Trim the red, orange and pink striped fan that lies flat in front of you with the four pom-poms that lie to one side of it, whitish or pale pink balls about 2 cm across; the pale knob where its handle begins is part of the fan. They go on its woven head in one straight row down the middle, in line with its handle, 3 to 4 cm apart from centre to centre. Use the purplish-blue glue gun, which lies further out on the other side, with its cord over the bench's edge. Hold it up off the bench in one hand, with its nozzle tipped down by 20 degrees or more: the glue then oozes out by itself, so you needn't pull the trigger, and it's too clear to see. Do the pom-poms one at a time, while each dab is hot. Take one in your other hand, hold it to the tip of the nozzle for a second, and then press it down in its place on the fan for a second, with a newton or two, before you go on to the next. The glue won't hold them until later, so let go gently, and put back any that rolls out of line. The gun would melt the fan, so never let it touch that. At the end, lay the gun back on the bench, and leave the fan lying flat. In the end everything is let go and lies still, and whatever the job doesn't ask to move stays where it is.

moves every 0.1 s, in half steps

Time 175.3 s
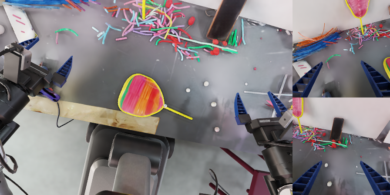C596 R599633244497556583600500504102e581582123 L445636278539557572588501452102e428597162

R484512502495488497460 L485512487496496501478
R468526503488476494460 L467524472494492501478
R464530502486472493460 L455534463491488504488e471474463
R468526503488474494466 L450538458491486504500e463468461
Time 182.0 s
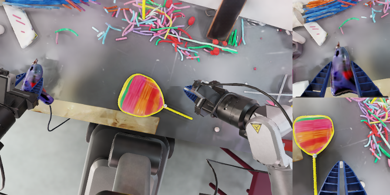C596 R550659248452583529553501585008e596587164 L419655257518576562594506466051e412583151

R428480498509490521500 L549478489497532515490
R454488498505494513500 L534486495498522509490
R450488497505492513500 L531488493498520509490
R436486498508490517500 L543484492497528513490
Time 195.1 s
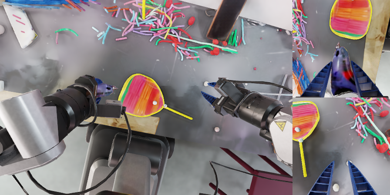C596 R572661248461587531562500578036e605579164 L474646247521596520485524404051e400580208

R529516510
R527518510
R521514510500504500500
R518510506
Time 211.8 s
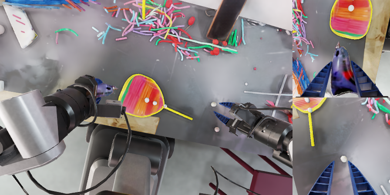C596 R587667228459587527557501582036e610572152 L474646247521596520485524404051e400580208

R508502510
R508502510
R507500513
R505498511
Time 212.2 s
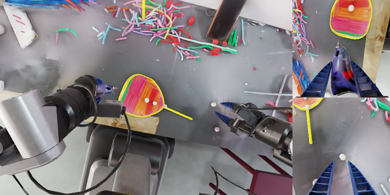C596 R589668228459587527557501582036e610573152 L474646247521596520485524404051e400580208

R501496512
R498496511
R498496511
R498496511
R498496511
R498496509
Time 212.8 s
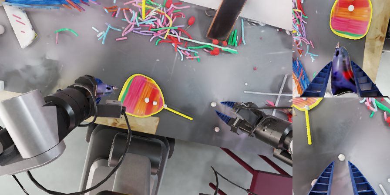C596 R589668229459587528557501582036e609573153 L474646247521596520485524404051e400580208

R499498504
R498498502
hold
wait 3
R495514503
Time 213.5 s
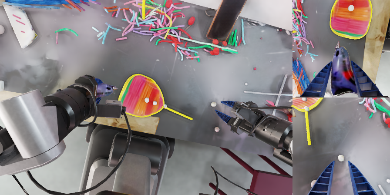C596 R589668230459587528557500582036e609573153 L474646247521596520485524404051e400580208

R488526509
R485528507
R489524507
R495518503
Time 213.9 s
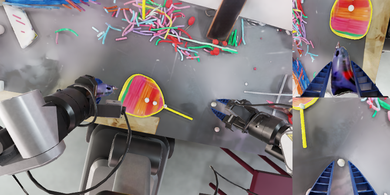C596 R586672231459587528557500582036e607576155 L474646247521596520485524404051e400580208

R495512503
R498506502500498500472
R500502500500498500472
R500500498500500500484
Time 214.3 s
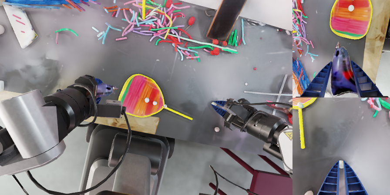C596 R586673232459587528557500582011e607577156 L474646247521596520485524404051e400580208

hold
hold
hold
R498482500
R496464501
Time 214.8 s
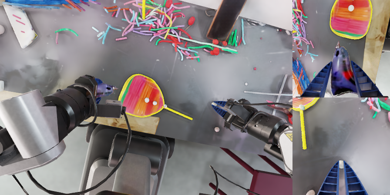C596 R586671232459587528557500582011e607576155 L474646247521596520485524404051e400580208

R493442504
R490430502
R493454504
R498488500
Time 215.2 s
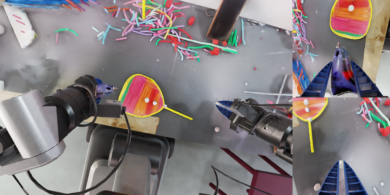C596 R584661233459587529557500582011e611571153 L474646247521596520485524404051e400580208

R499502496
R499502496
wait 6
R474498504503498503500
R448496507504494509500
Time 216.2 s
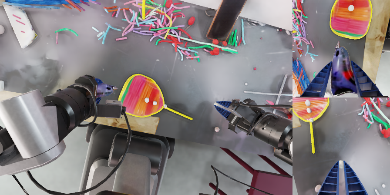C596 R581661233457586529556500583011e610572153 L474646247521596520485524404051e400580208

R431494511505492515500
R428494516507492515500
R430494516507494515500
R428492516507492515500
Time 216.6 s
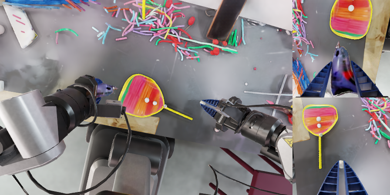C596 R567660235447579529551502586011e607576154 L474646247521596520485524404051e400580208

R428492516507492515500
R428492516507492515500
R430494516507494515500
R430494518507494515500
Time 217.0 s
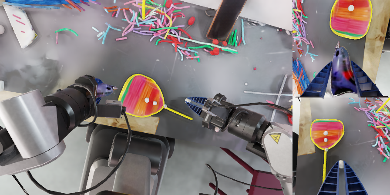C596 R552659237437572530545503589011e602581156 L474646247521596520485524404051e400580208

R430494516507492515500
R430494516507492515500
R430494516507494513500
R430494516507494513500
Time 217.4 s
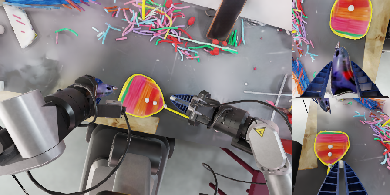C596 R537658240428563529540503592011e597586159 L474646247521596520485524404051e400580208

R430494516507492515500
R430494516505494515500
R431494513505494515500
R429494514507492515500
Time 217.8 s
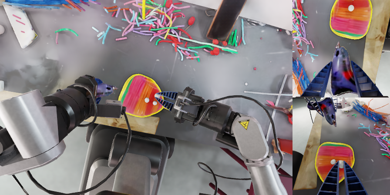C596 R522657242421554528534502594011e590591163 L474646247521596520485524404051e400580208

R430494516505492513500
R439494514505494511500
R439494514505494513500
R433496513505494515500
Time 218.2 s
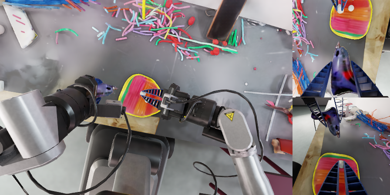C596 R509656244414545526529501596011e583594167 L474646247521596520485524404051e400580208

R453496510504496509500
R461496509504496507500
R457494510504494509500
R465494508502496508500
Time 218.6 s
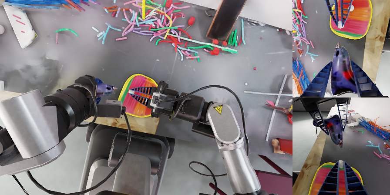C596 R500655246411539524526500597011e577596171 L474646247521596520485524404051e400580208

R473494508
R475494508
R473490508
R483492508
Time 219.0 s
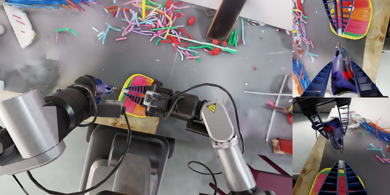C596 R495654247411538523525500597011e575597173 L474646247521596520485524404051e400580208

R487492507
R487492507
R487492505
R489492505e508496510
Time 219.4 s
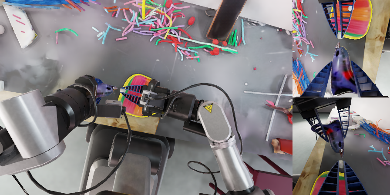C596 R493653247410538523525500597011e574597173 L474646247521596520485524404051e400580208

R489494507e511494512
R491496504
R491494504
R495496505
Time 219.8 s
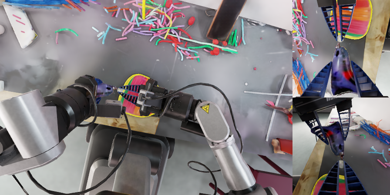C596 R491653247411538523525500597011e575596174 L474646247521596520485524404051e400580208

R497496505
R499498504
R499498504
R499498504
R501498504
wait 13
R519504494499500496500
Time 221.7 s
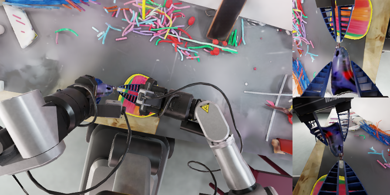C596 R491652248411538524526500597011e576596174 L474646247521596520485524404051e400580208

R541508489498502492500
R544520484492506481500
R533526484487510470500
R522522481491508467500
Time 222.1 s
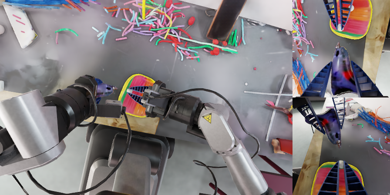C596 R500657246420554526532502595011e582594172 L474646247521596520485524404051e400580208

R520520479491508469500
R522522481489508470500
R522524479489506470500
R521524483489508470500
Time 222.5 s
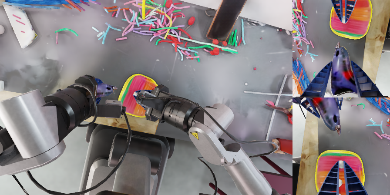C596 R506662243437574526540501592011e584593171 L474646247521596520485524404051e400580208

R517522486489508470500
R506510490494502483500
R499512494495502489500
R503524495493504485500
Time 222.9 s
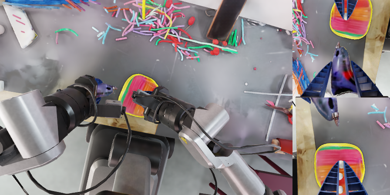C596 R508665242450583524544500590011e581594172 L474646247521596520485524404051e400580208

R498522492493504487500
R499518496496502491500
R497516497497500495500
R499516496
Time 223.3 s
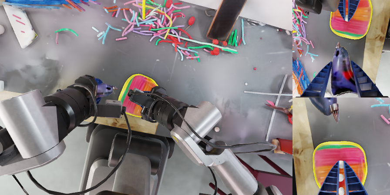C596 R508669242455586523545500589011e578595174 L474646247521596520485524404051e400580208

R501512496
R501512496
R499512496
R499514496
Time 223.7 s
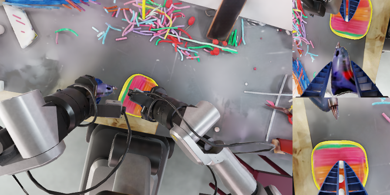C596 R508670242455586523545500589011e578596174 L474646247521596520485524404051e400580208

R499512496
R499508494
R499504494
R499504496
R499504496
R499504496
R499502496
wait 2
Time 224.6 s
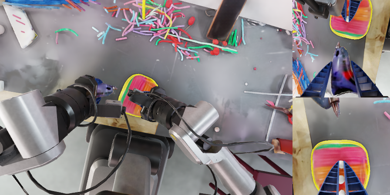C596 R508671241455586523545500589011e577596174 L474646247521596520485524404051e400580208

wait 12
R500496500
R500492500
R500492502502502498514
R503492503502502500514
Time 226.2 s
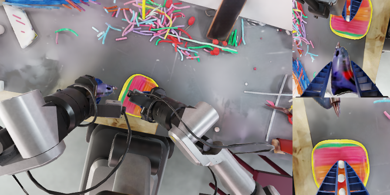C596 R508671241456587523545500589019e578596174 L474646247521596520485524404051e400580208

R500464502500500502521
R505436503500502500514
R530428497502504502508
R556436485504504501500
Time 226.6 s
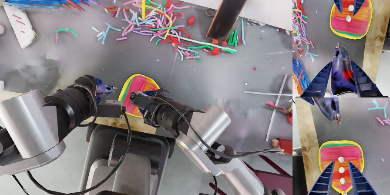C596 R512660239456587523546500589036e582594172 L474646247521596520485524404051e400580208

R572468476
R568490475502504500500e559472462
R569500476e555470463
R569502476500504500500
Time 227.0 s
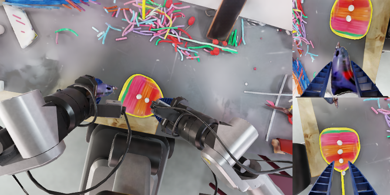C596 R526657233456587524548500588036e594588163 L474646247521596520485524404051e400580208

R569502476
R569500476
R570500476502504500500
R570500476
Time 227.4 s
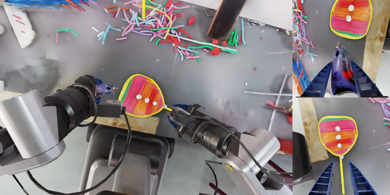C596 R539658227456587524549500587036e602581155 L474646247521596520485524404051e400580208

R570502474500504500500
R569502476
R570502476502506498500
R572502476502506498500
